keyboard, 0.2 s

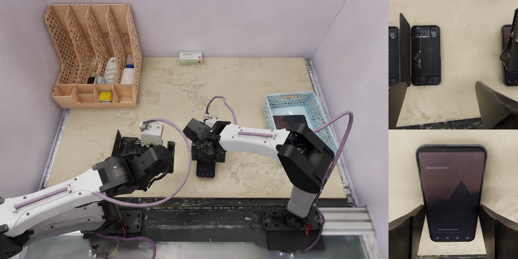R 52 830 333, 0 94 33, 100 3 -7, 70. L -124 711 294, 7 63 78, 100 1 -9, 88. Camera 859, 0 88 48, 100 -1 0

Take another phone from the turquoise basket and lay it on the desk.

R> f2 x41
